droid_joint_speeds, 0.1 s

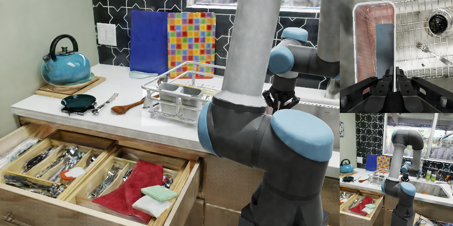R joints -255 -74 128 -149 -86 -5, 269 -412 273, 9 -7 -99, -94 -35 -6, 3. Camera -221 538 749, 68 -60 -43, -66 -75 0

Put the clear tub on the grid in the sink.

[0.07, 0.76, -0.15, -0.63, 0.19, -0.14, 1.00]
